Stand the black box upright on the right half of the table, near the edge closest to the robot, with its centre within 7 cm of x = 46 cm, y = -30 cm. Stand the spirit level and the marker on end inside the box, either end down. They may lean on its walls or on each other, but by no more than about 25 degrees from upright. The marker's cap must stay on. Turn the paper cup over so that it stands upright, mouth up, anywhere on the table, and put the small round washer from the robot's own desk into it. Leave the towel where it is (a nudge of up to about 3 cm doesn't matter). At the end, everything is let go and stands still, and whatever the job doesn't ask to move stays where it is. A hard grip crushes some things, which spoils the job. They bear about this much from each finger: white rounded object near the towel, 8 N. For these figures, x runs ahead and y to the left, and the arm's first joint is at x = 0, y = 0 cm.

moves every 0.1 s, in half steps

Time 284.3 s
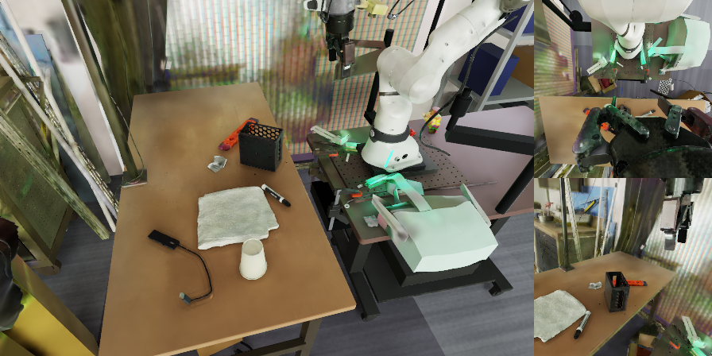C543 R552605473515599508524504403087e657548495

R484516497497490501500
R468530496497478503500
R448548492495466503500
R437560493495460503500
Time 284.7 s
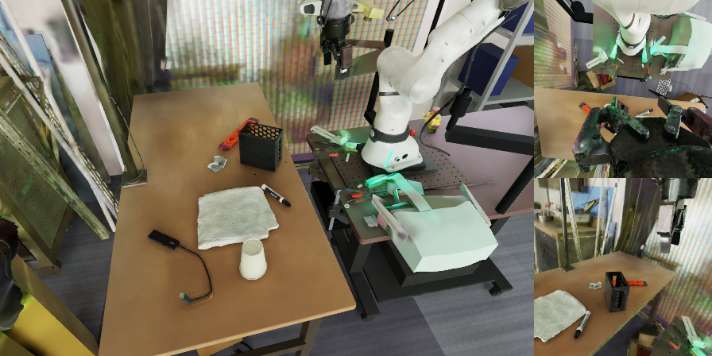C543 R549607472513599507531503405087e656547495

R430566495495456503460
R428568494494454505460
R428566494494452505460
R430566495494452505473
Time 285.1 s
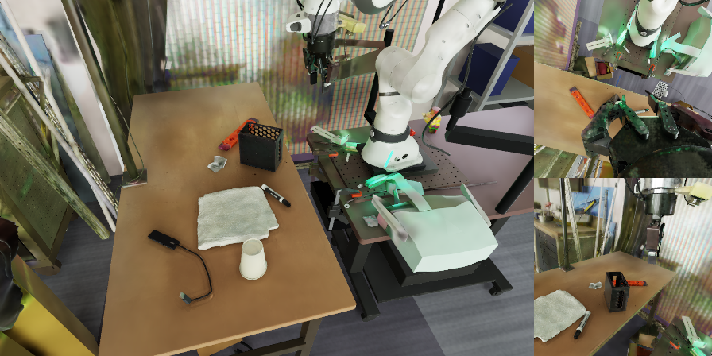C543 R538618470509599506553500415049e647542497

R432564495494452505489
R432564495494454505500
R431562493494454505500
R431562493496454505500
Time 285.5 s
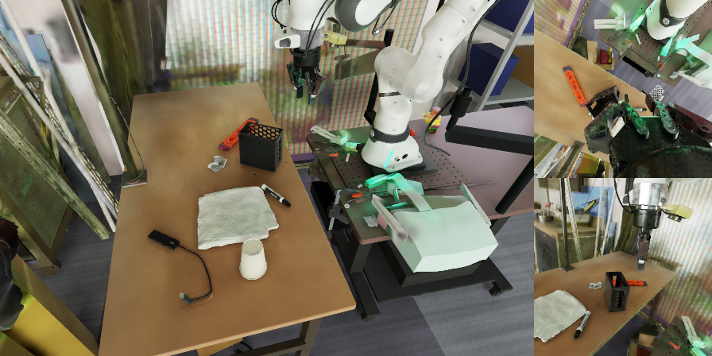C543 R528627469506600504571499430042e638538498

R431564493496454505500
R433562493496454505500
R451546497497466503500
R455540496497470503500
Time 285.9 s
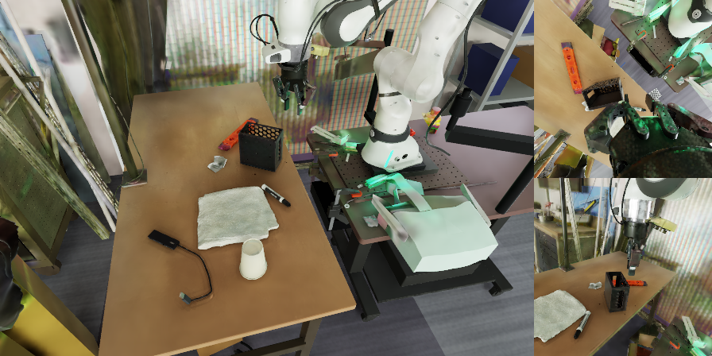C543 R520636468504600502584498445042e628535497

R459532497499472504500
R459526497498474506500
R463524499498478506500
R465520499499480504500
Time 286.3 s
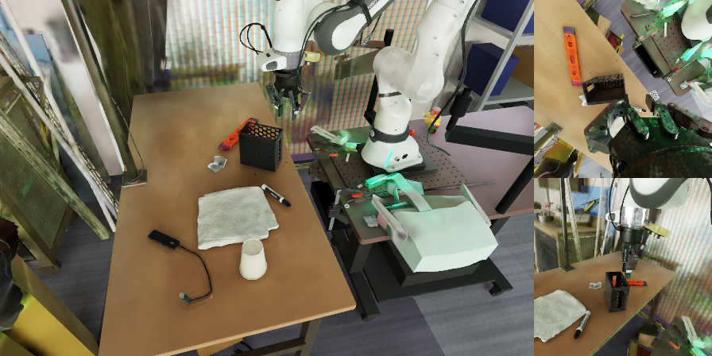C543 R515641467502600501589499455042e623533497

R469516499499482504500
R471514499499484502500
R475508498501488503500
R475506498501490503500
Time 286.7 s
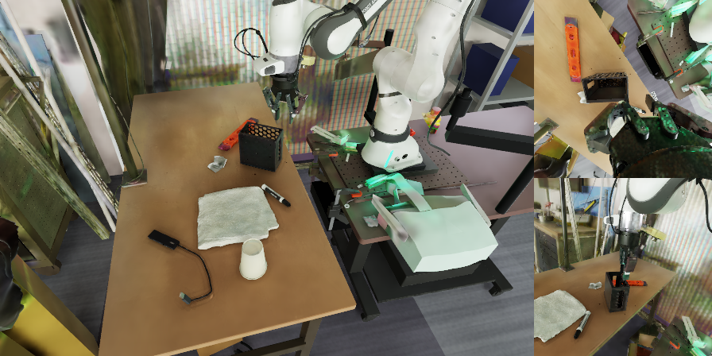C543 R513643467502600500592499460042e620533496

R473506498499488504500
R473506500499488504500
R477504501499490502500
R481502500501494503500
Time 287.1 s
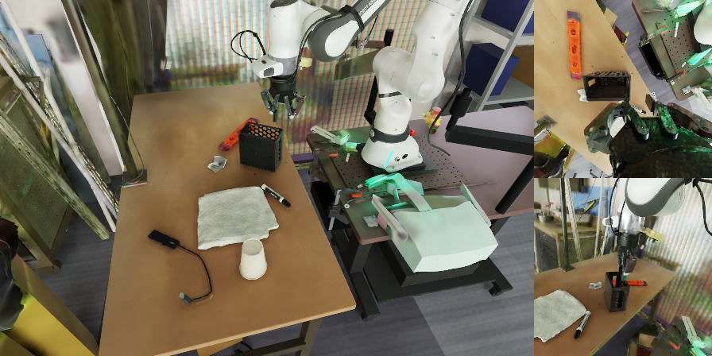C543 R512645467501600500593499464042e618533496

R484498499
R484496499
R484496499
R485496500
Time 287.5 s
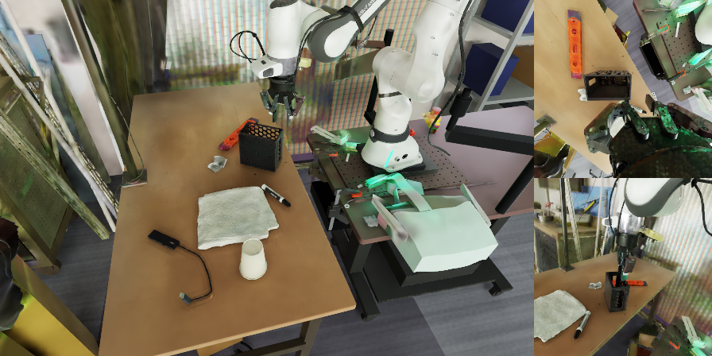C543 R511645466500600500593499464042e617533496

R487496500
R491498501
R495500503
hold
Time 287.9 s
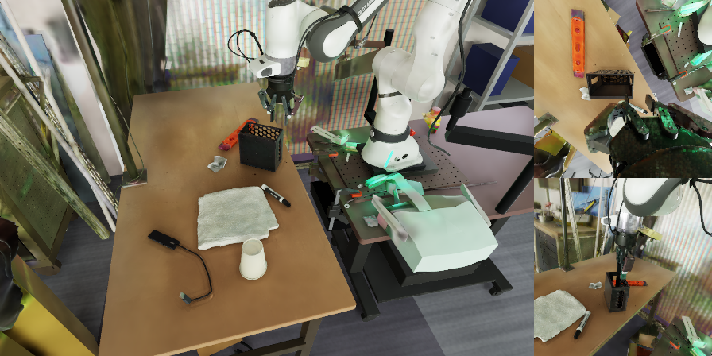C543 R510644467500600500594500465042e616532496

hold
hold
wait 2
R501524504
R501548511
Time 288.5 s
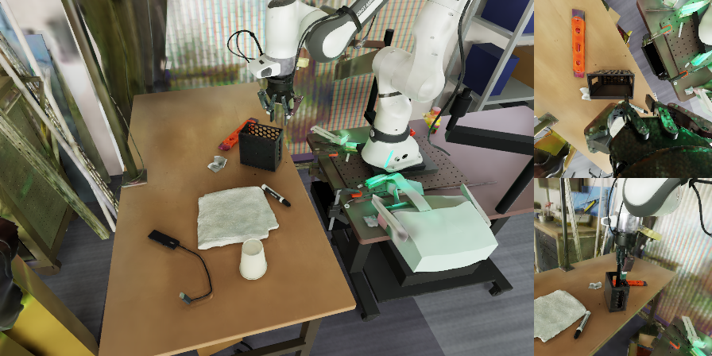C543 R509645467500600500594501466042e615532495

R504570514
R508580515
R509570511
R510558507
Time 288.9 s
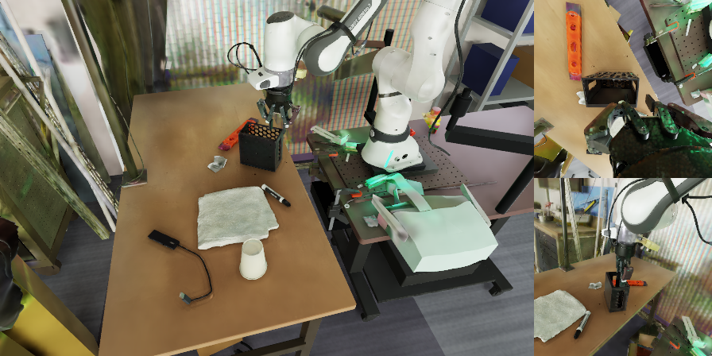C543 R508655468500600501594500466042e610532493

R509546505
R510538503
R511532504
R511526504
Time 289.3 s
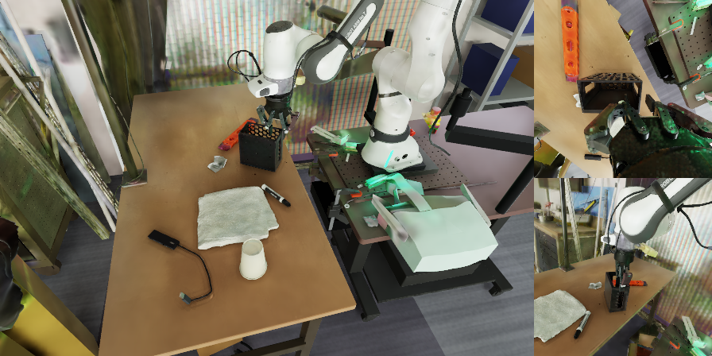C543 R508660469500600501594500466042e606532492

R511524504
R512522502
R512524502
R512524502
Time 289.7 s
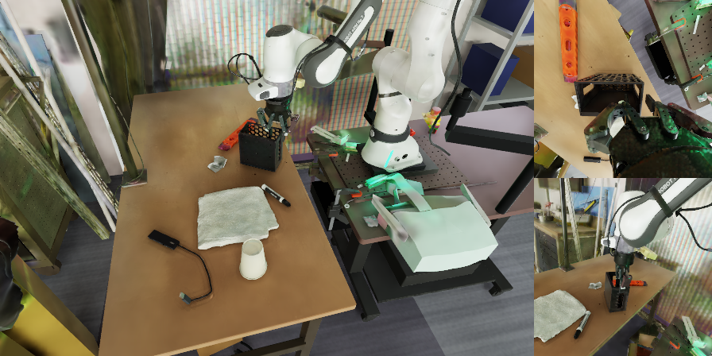C543 R508662469500600501594501466042e605532491

R512520502
R513514500
R513510500
R513506500
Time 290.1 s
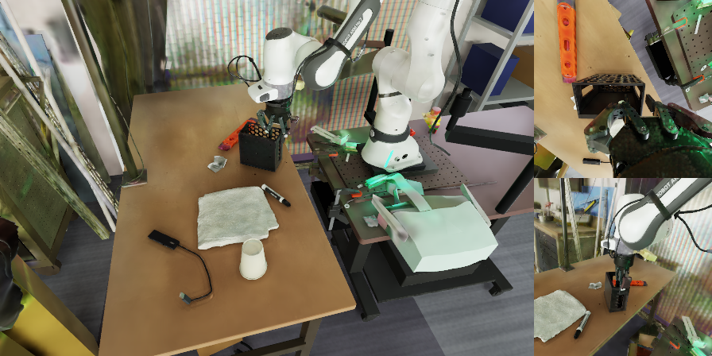C543 R508664469500600502594501466042e603532491

R513506500
R513506500
R513504500
R509502499
R507498498
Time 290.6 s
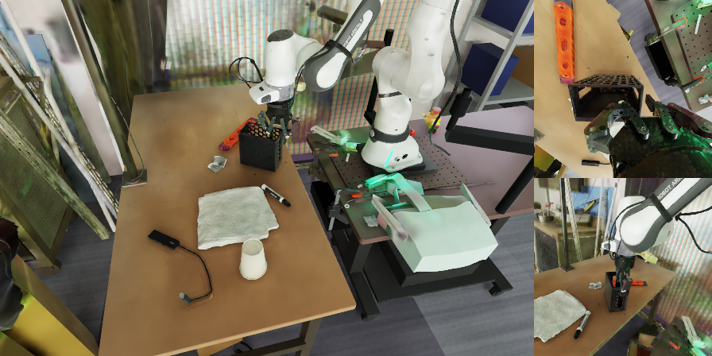C543 R509665469500600501594500466042e603532491

R504496499
R503494499
R503494499
R503494499
R503494499
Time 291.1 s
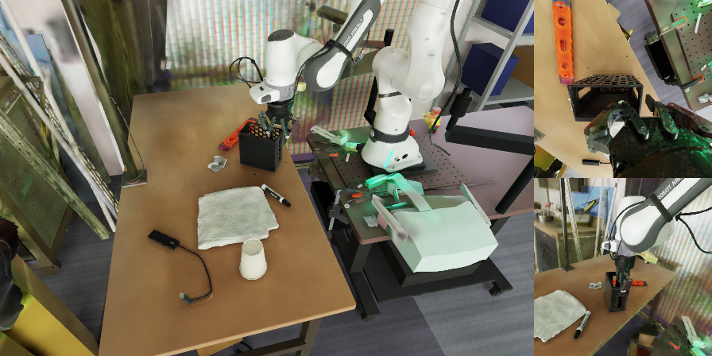C543 R509665469500600501594500465042e604532491

R503496499
hold
hold
hold
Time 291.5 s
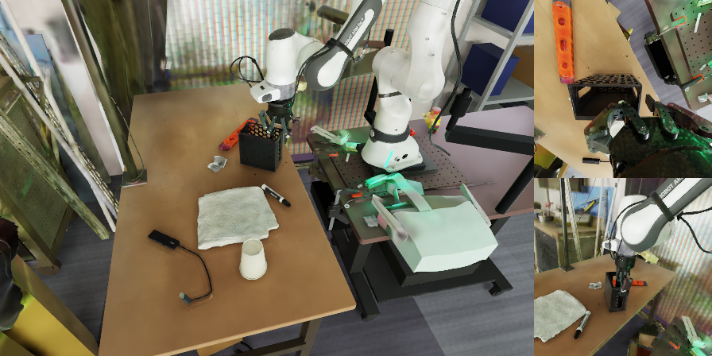C543 R510664469500600500594501465042e605532491

hold
hold
R499500502500498500460
R499500502500498500460
R499500502500500500460
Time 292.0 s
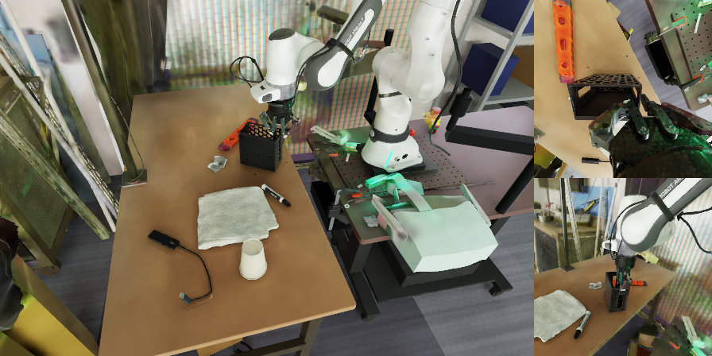C543 R510664469500600500594500466015e605532491

R499500502500500500476
R499500502500500500493
R500500500500500500494
R500500500500500500494
R500500500500500500494
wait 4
R499468502
R499436504
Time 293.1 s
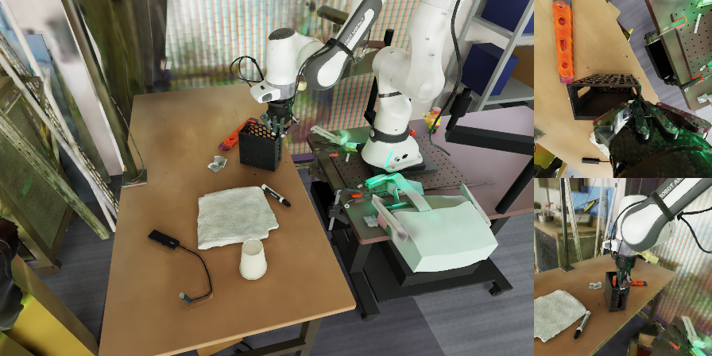C543 R510664469500600500594500466006e606532492

R496422526500494500494
R488414544500490500494
R482434570502486501494
R476458587502482501494
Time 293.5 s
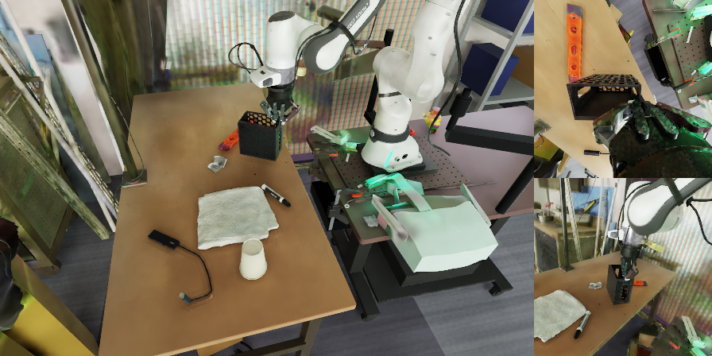C543 R510655475500600498596500470006e612532495

R475478597504480499494
R474488601506480500494
R472490600507480498494
R470490600509480499494
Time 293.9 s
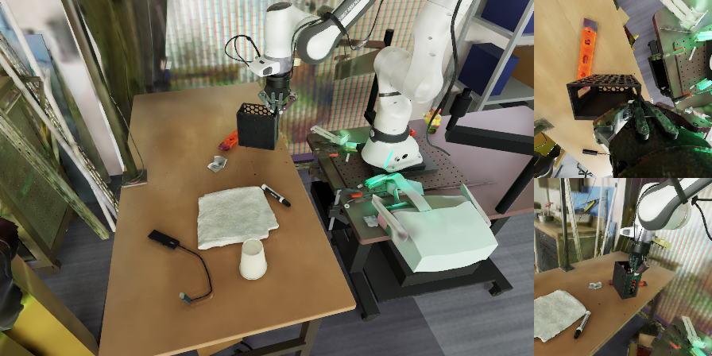C543 R508654488499600496598500480006e614532497

R468492601509478499494
R467494605509478499494
R466496607509478497494
R465498611510480495494
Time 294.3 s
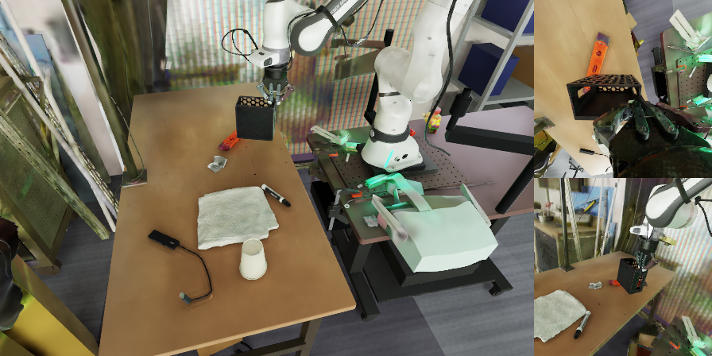C543 R506653501498600495599502490006e613533499

R463500610512480495494
R463500610512480495494
R462500612512478495494
R464500612512478495494
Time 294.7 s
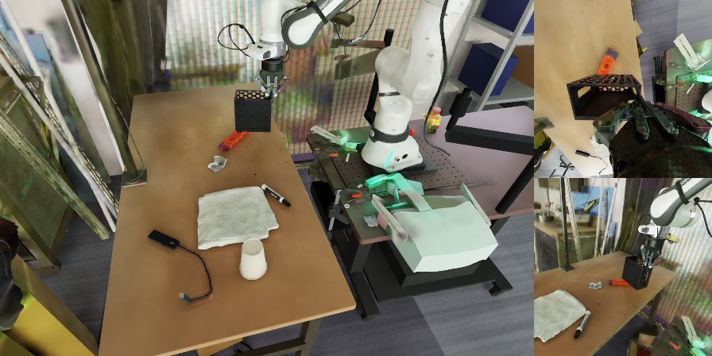C543 R503653515497600495600503500006e609533499

R464500612512480495494
R464500612511480493494
R463500610510480495494
R462502607508480494494
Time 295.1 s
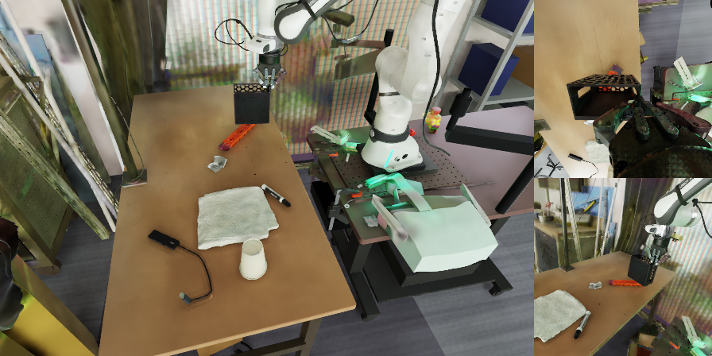C543 R502652528497600497599503510006e605533499

R462502606506480494494
R462502606506482494494
R462500607507482492494
R462500607509482492494
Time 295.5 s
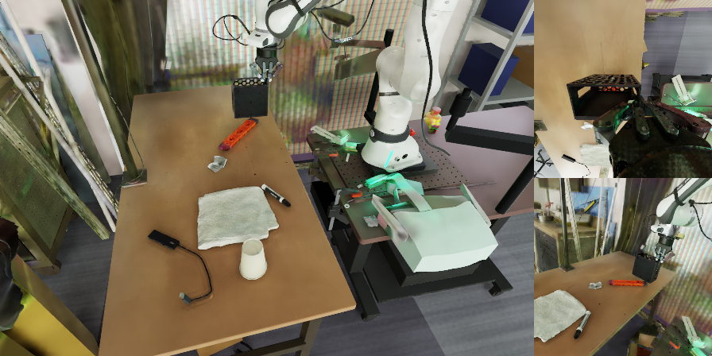C543 R499653543497600497598504521006e597533499

R462502607509480492494
R463504604506482494494
R469504578507486492494
R473520559507490492494
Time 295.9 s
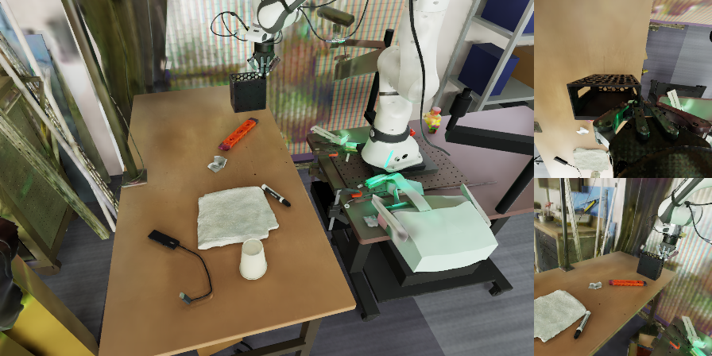C543 R497653556497600498596504529006e588535498

R475532540507492492494
R477532526504494493494
R478534522506496495494
R477530520508498496494
